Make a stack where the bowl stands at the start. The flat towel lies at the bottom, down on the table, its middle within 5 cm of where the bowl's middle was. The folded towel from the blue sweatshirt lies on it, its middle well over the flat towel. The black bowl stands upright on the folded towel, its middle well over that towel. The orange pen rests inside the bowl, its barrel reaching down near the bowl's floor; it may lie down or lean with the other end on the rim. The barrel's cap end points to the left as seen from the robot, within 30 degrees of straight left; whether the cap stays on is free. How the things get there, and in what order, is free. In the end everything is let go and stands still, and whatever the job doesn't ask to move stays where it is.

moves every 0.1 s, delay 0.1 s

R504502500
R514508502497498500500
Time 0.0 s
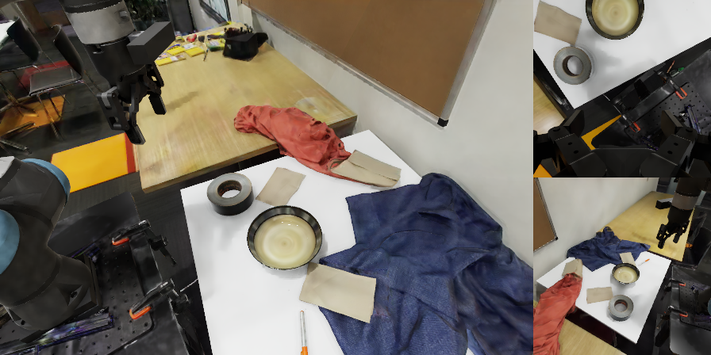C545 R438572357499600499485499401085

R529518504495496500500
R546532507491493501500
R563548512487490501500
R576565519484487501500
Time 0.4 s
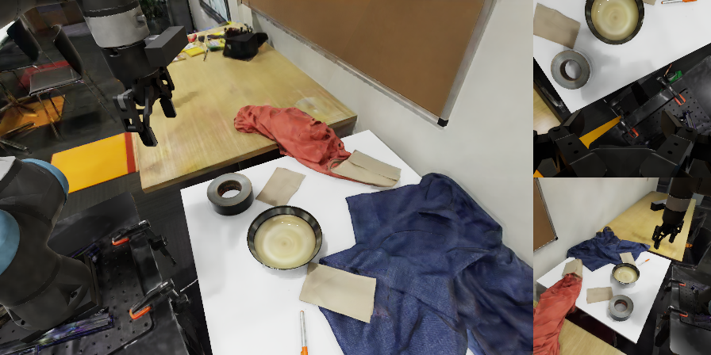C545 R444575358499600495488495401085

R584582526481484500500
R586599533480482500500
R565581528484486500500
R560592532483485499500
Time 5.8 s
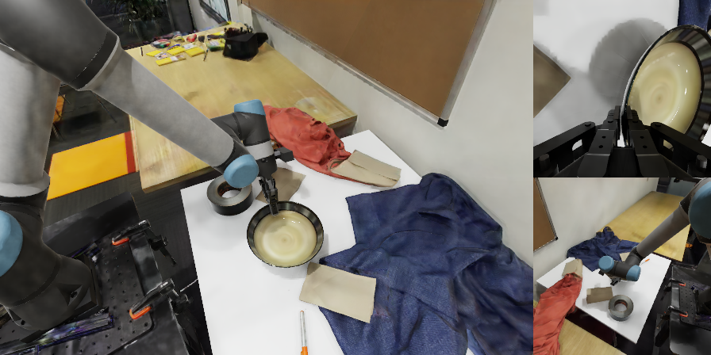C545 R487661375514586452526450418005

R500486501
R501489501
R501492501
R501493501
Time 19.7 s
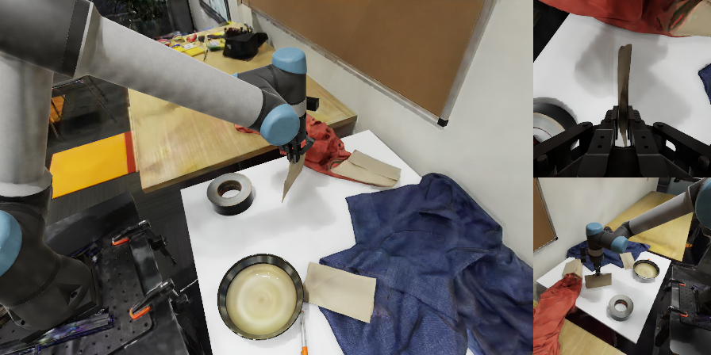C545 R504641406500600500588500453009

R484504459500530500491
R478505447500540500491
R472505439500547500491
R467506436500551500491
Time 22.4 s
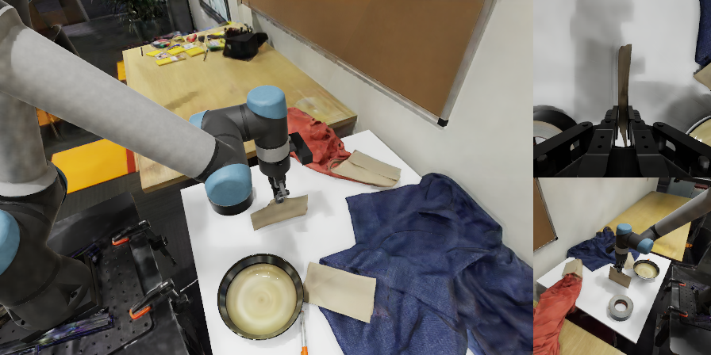C545 R492646372501600500530500404009

R505515480
R505515480
R505516480
R505517480
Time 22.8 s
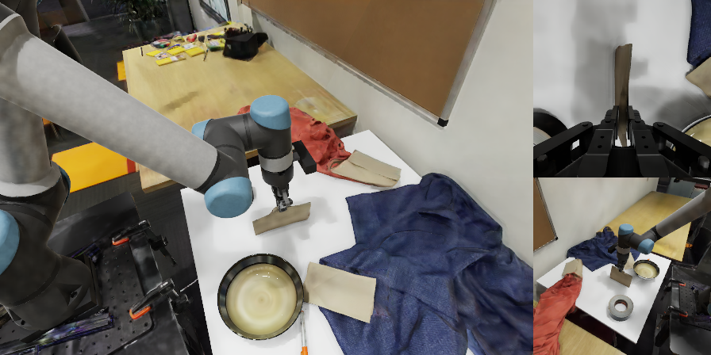C545 R493648368501600500530500404009

R504517480
R504518480
R504518480
R505518480
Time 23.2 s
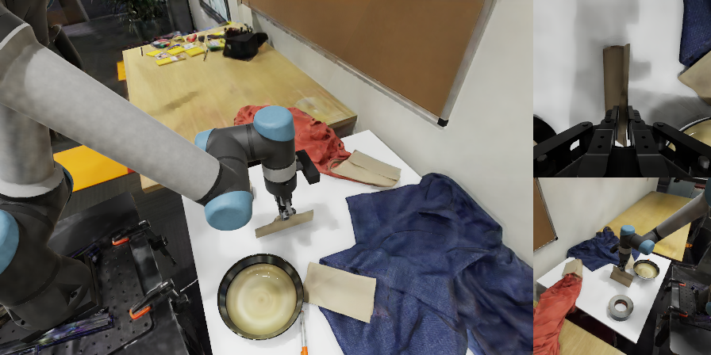C545 R495652363501600500530500404009

R504519482
R504520483
R504521484
R503522485
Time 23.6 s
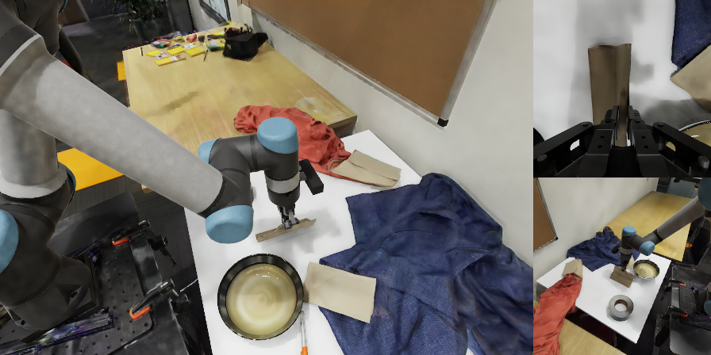C545 R496655358501600500530500404009

R503523485
R503523486
R503524486
R502520488
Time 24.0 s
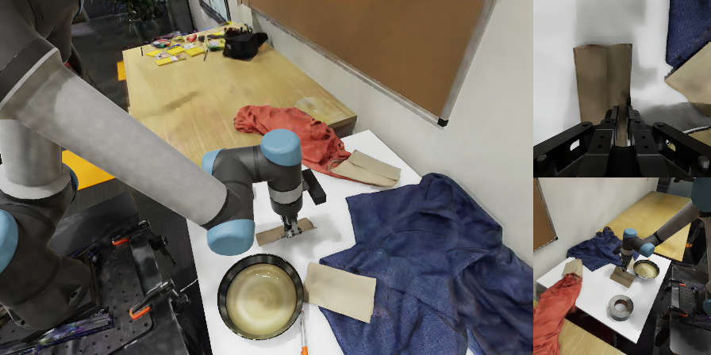C545 R497660355501600500530500404009

R501521490
R501522492
R501524493
R500526494
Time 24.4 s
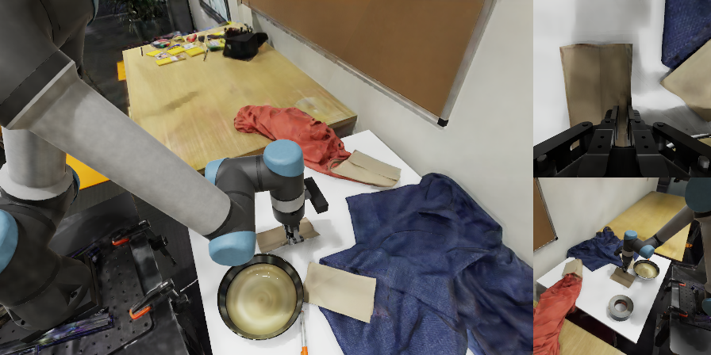C545 R498664352501600500530500404009

R500526494
R500526494
R500524495
R500519496500500501528
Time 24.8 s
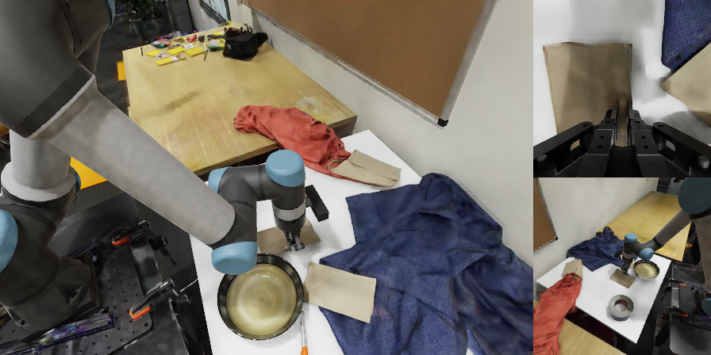C545 R498670351501600500530500404009

R500514498500500501528
R500509499500500501528
R500506499500500501528
R500498500500500500521
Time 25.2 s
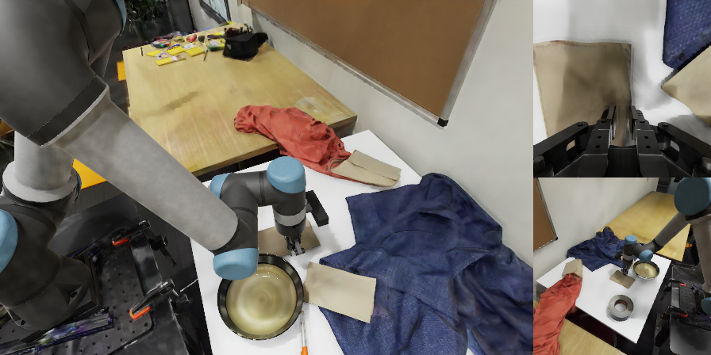C545 R498673350500600500530500404024

R500491500500500500506
R500485500
R500480500
R500477500
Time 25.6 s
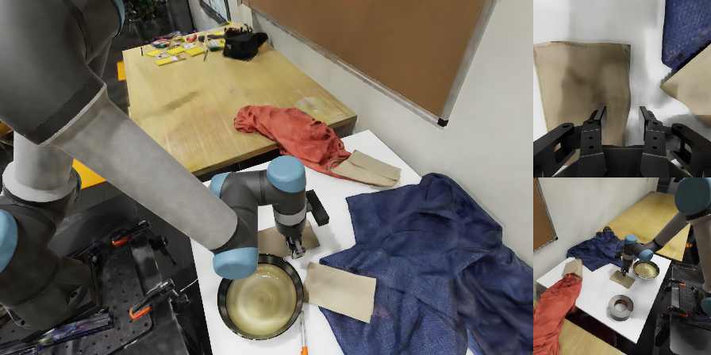C545 R498672350500600500529500404037

R500475500
R500478500
R500483500
R500487500
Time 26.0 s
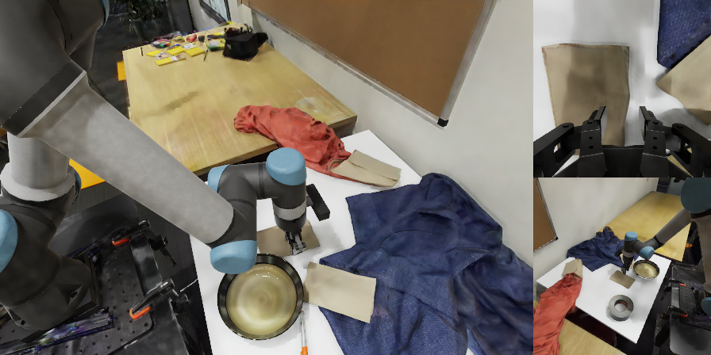C545 R498667350500600500529500404037

R500492500
R500495500
R500497500
R500497500
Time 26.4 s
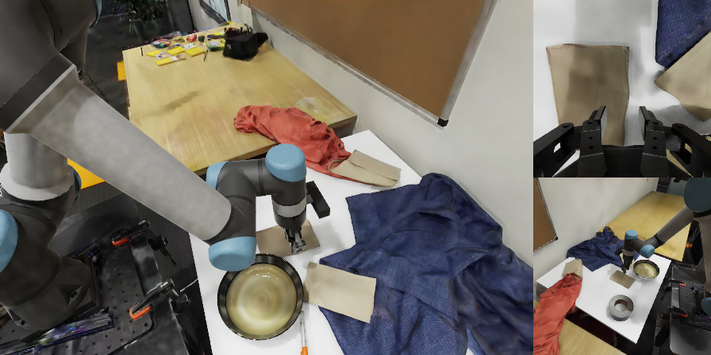C545 R498664350500600500529500404037

hold
hold
hold
hold
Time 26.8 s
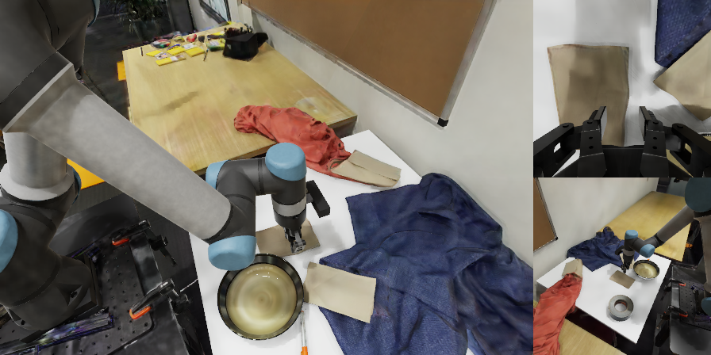C545 R498664350500600500529500404037

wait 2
R502499498500503500500
R508492491500510500500
R516482482500521500500
R525471471500533500500
R531461462500543500500
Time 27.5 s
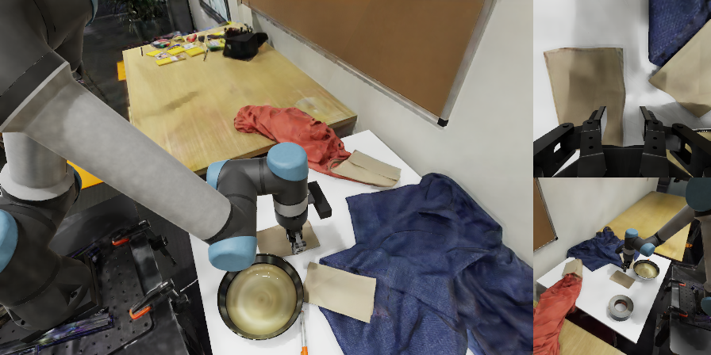C545 R500662348500600500522500403037

R534454455500549500500
R533451453500550500500
R529454456500546500500
R522462465500537500500
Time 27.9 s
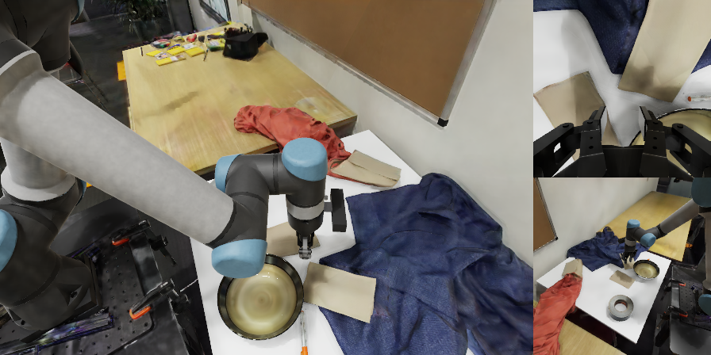C545 R507652338500600500485500401037

R515474476500525500500
R509484486500515500500
R506491493500508500500
R504495497500504499500
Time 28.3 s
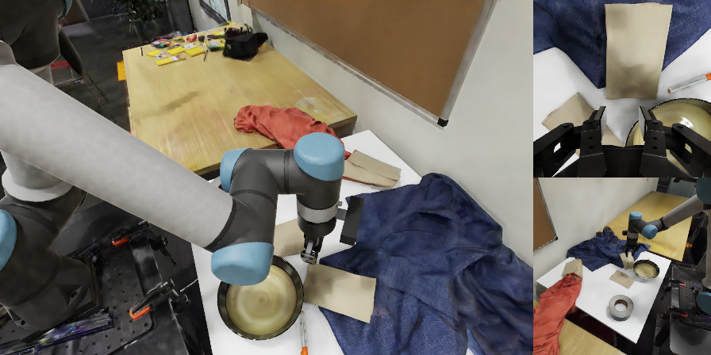C545 R511645332499600500462500408037

R503497498
R502498499
R502499500
hold
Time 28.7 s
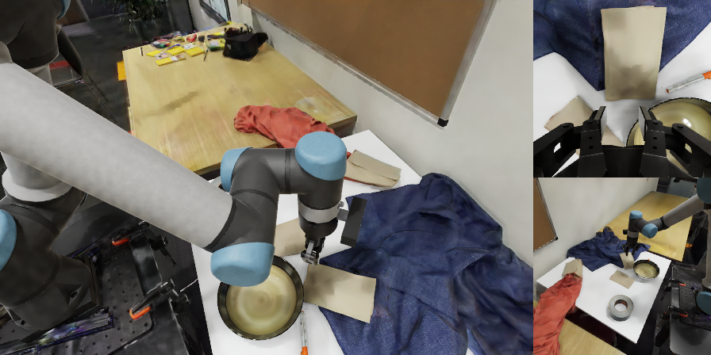C545 R511644331500600500459500409037

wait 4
R501505496
R506515485499500497500
R512528469498500493500
R517541453497501490500
